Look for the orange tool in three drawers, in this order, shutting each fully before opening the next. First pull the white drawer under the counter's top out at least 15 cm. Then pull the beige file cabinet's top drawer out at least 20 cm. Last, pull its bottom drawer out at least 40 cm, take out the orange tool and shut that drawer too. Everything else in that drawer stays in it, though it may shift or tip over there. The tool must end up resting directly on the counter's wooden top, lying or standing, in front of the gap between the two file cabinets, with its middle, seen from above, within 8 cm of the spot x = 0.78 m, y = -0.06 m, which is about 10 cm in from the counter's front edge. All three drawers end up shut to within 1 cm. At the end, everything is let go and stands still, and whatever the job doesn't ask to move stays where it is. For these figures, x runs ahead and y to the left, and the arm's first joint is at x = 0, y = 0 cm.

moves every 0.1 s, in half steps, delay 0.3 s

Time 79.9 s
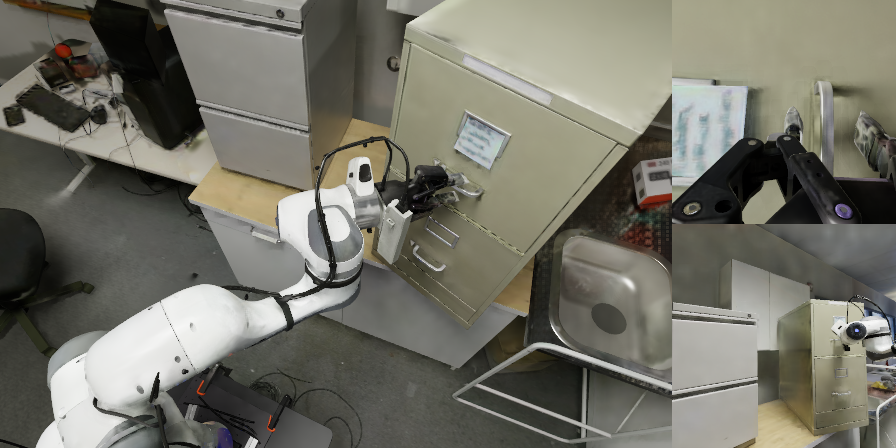C555 R564642372595508529494600493038e422644274

R497500496500500500474
R497500496500500500483
R496500495500500500490
R487500486500500500490
R476500476500500500490
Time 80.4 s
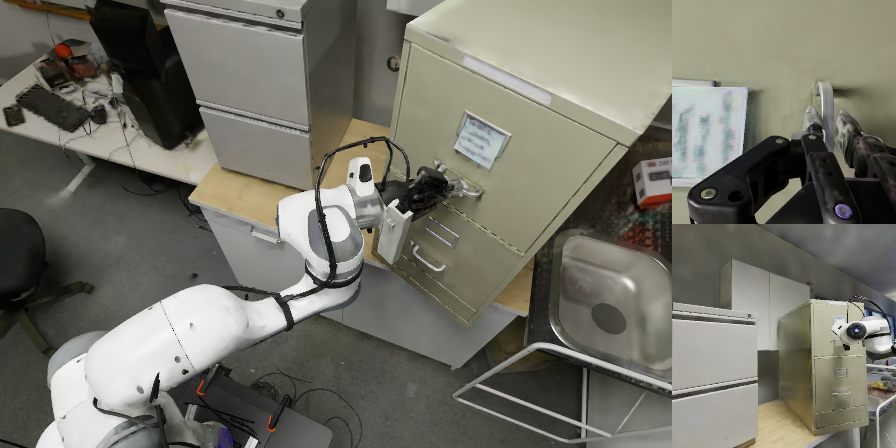C555 R564642372596508528494600493010e422644274

R452502450
R429502426
R402502396
R381502375
R368502362
R361500353
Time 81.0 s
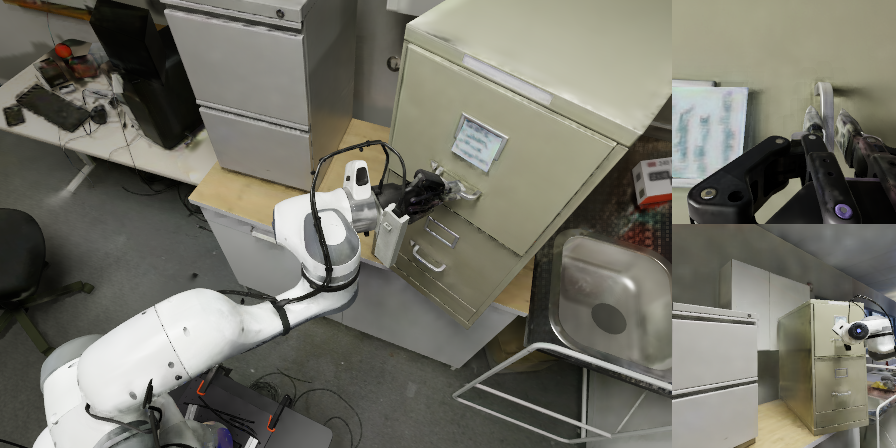C555 R561642370595508529494600494010e419643271

R358500350
R360500351
R366500356
R371500363
R390498383
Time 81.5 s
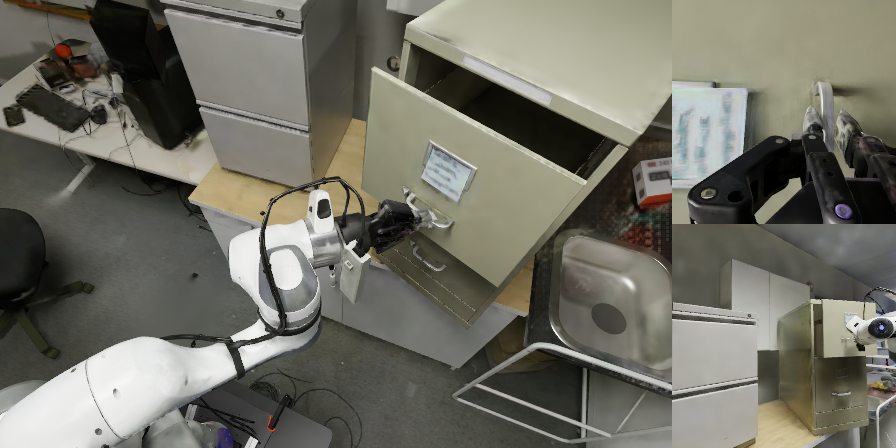C555 R544642352595508530493600495010e402645254

R408498401
R434498429
R456498451
R471498469
R482498479
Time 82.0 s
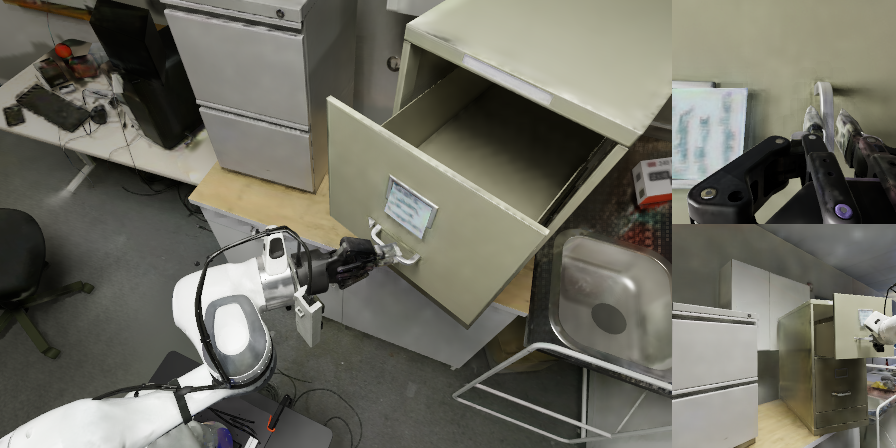C555 R527642334595508530493600495010e385654239

R484498483
R486498484
R486498484
R486498484
R486498484
R486498484
R486498484
R486498484
R486498484
R486498484
R502498501
R520498518
R550498551
R580498583
R611498616
R634498639
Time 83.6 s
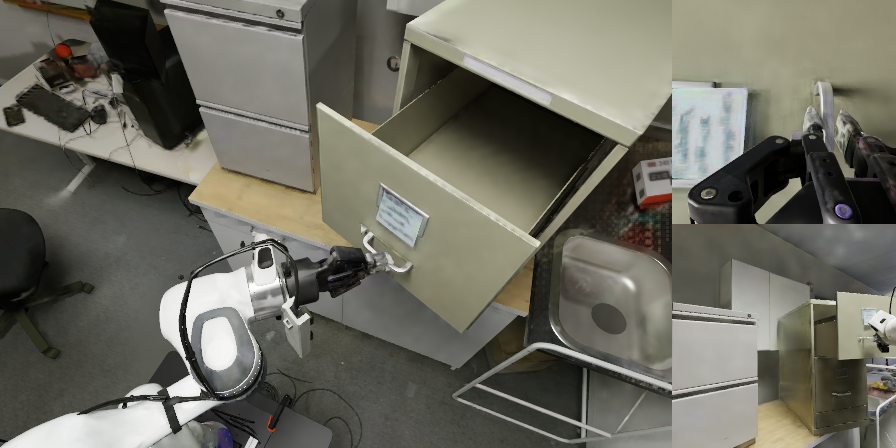C555 R525642331595508530494600495010e382656237

R649498654
R654498661
R653498660
R650498657
R632498638
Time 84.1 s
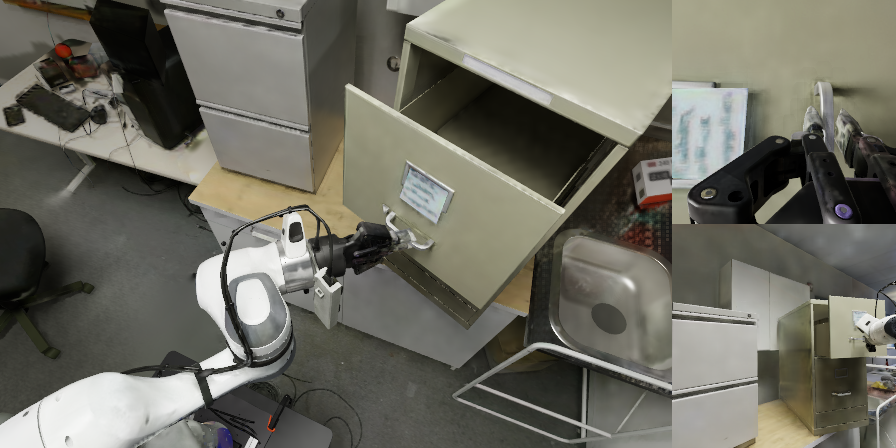C555 R538642345595507529494600495010e394648248

R616498623
R598500602
R583500587
R574500578
R570500573
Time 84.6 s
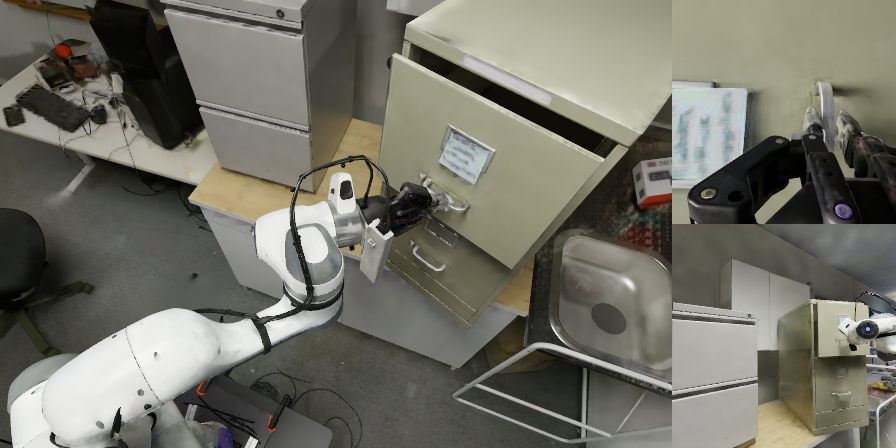C555 R556642365595508529493600495010e414643266

R544500546
R520500522
R500500500500500500490
hold
hold
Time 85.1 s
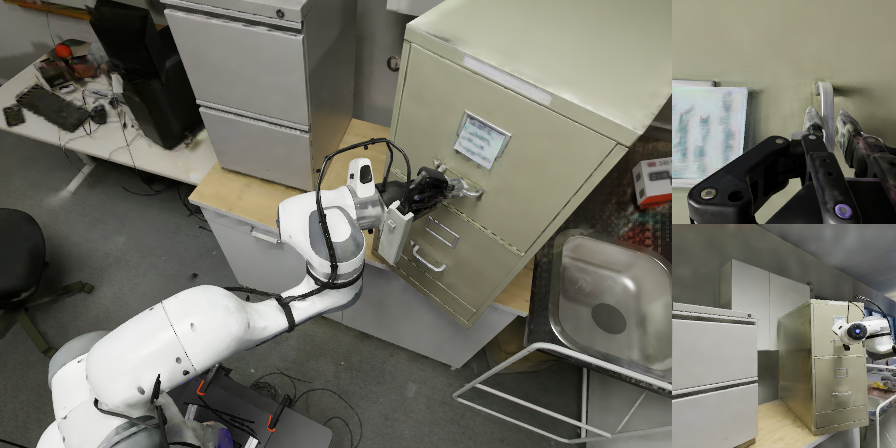C555 R564642372595507529494600494010e422644274

hold
R498500499500500500526
R496500498500500500526
R480498494500500500526
R463498489500500500517
R430504479499500502508
R400510467
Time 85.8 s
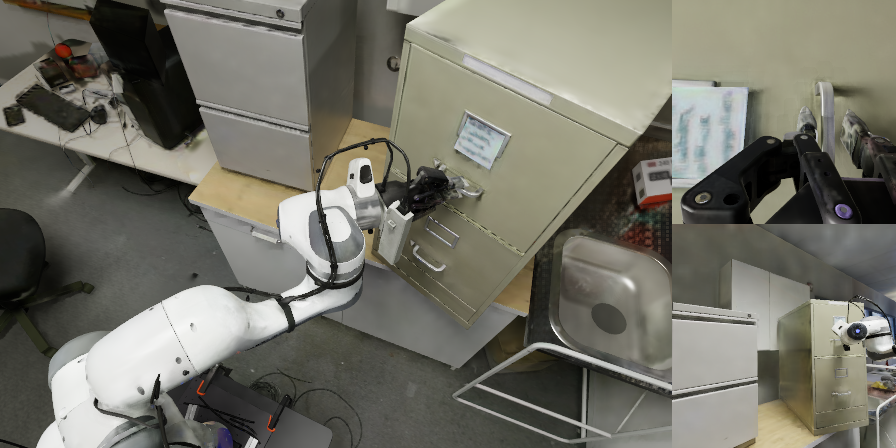C555 R564642372595507529494600495024e421644273

R399554464492506507500
R406598464484510509500
R434644474476514515500
R459672483473514517500
R476682490472516519500
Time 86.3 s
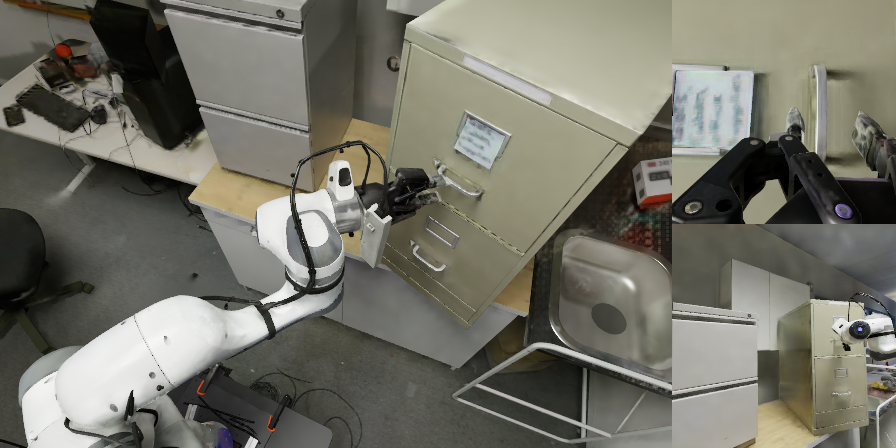C555 R553643371595508531493600494036e415643268

R486684492471516521500
R490680497471516521500
R491680500471516521500
R495678502471516521500
R495678502471514521500
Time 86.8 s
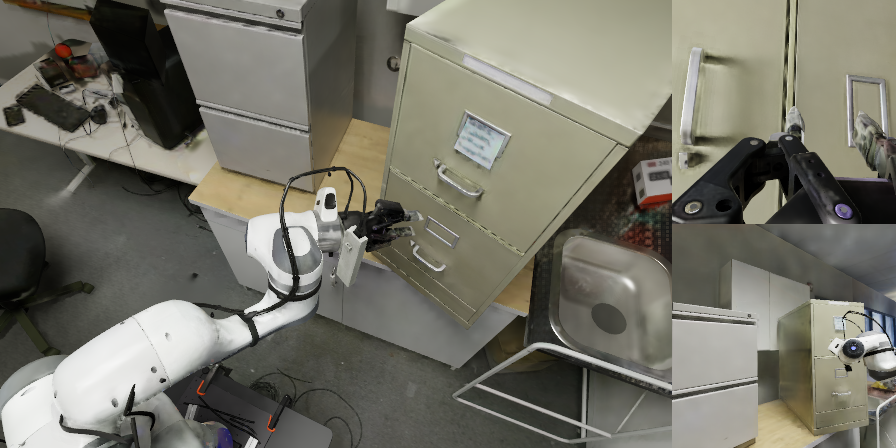C555 R546672369595521522483597481036e412643266

R512662504474514518500
R528648503477512517500
R548614503483510511500
R563588504488510510500
R579558506494508506500
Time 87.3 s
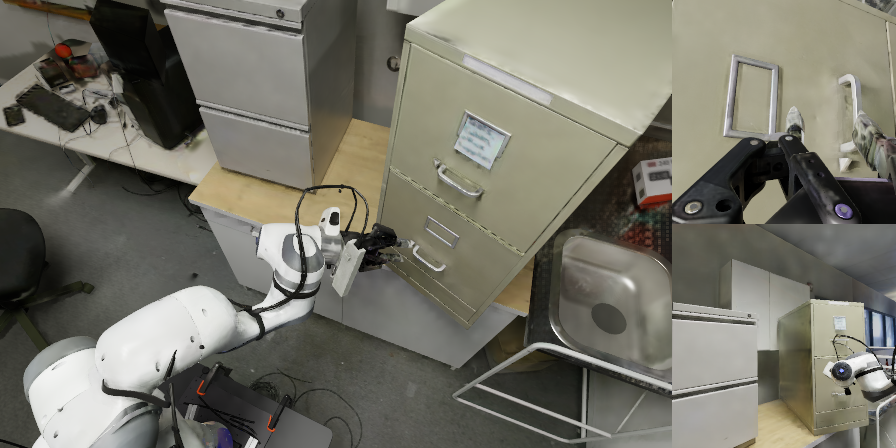C555 R545701370593533513472591469036e417643273

R586540505496506503500
R585532507
R580530511
R559524513
R539518512
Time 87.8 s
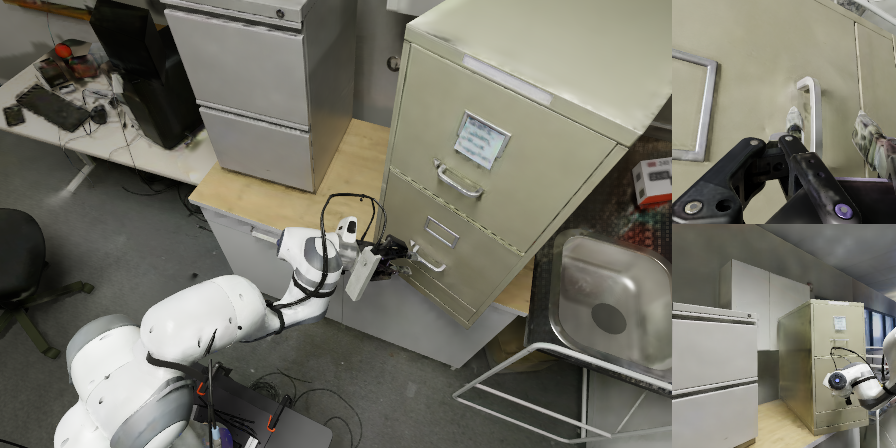C555 R555718370592539506466586463036e427645282

R523510512
R515506510
R512504507
R511504506
R510506503
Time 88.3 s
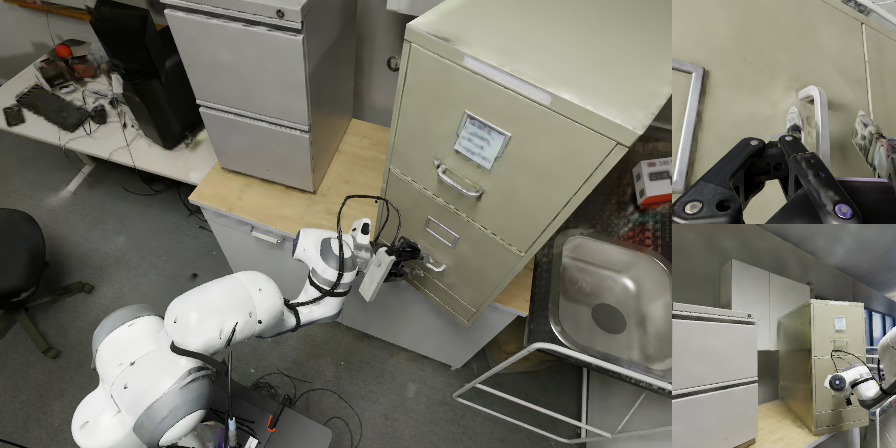C555 R562721371592539505466586463036e432648287

R508506502
R504504502
hold
hold
hold
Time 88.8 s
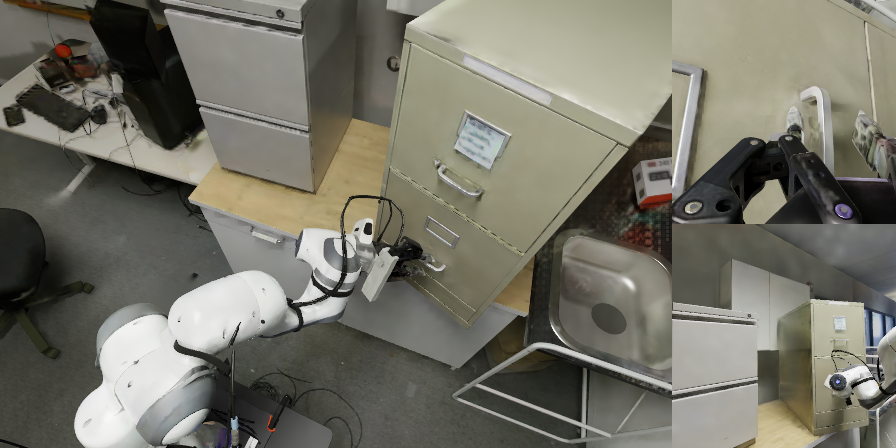C555 R564721371592539505465586463036e433648287

hold
hold
hold
R499498497500500500464
R499498497500500500464
R499498497500500500467
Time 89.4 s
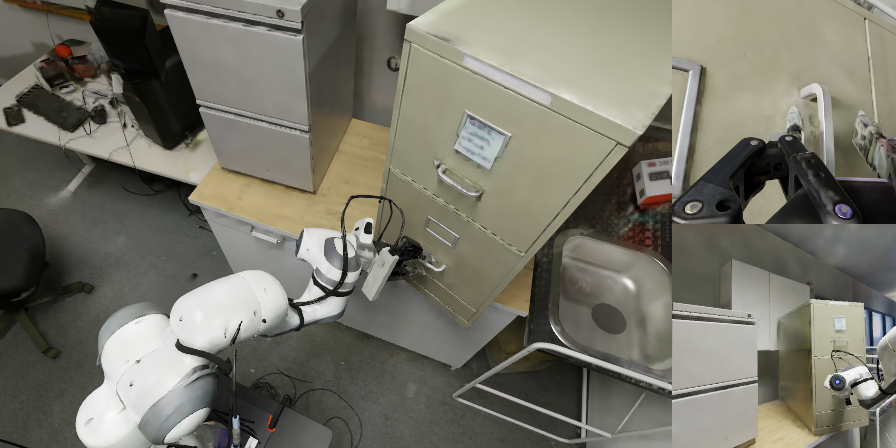C555 R564721371592539506465586463036e434648288

R496498498500500500476
R496498498500500500485
R496500498500500500489
R487500486500500500489
R476500476500500500489
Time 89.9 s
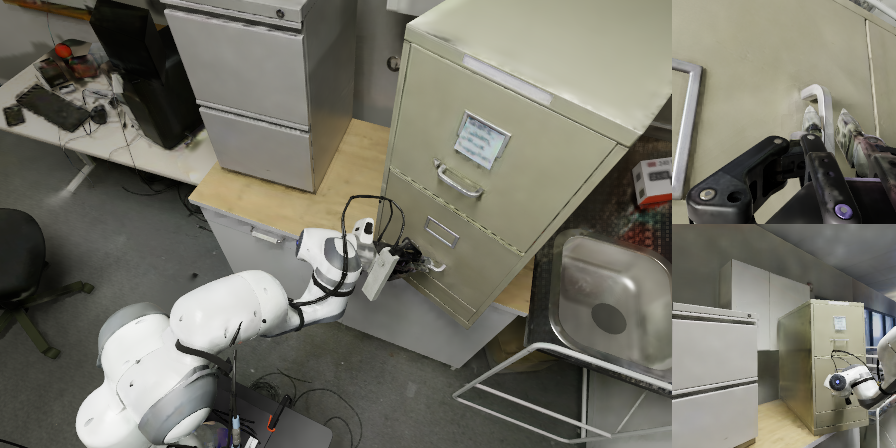C555 R564721371592539505465586463012e434648287

R455500453
R431500429
R402500398
R378500372
R361500353
R352500344
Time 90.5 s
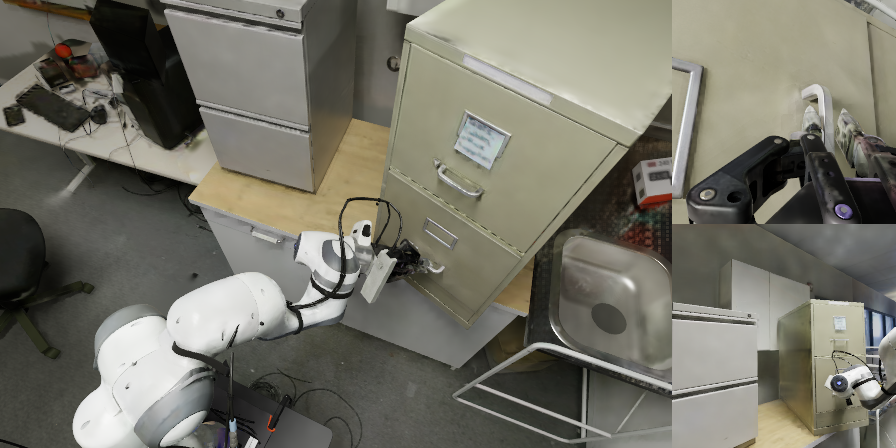C555 R562721369592538506467587463012e431647285

R349500341
R349498341
R358498350
R367498359
R387498381
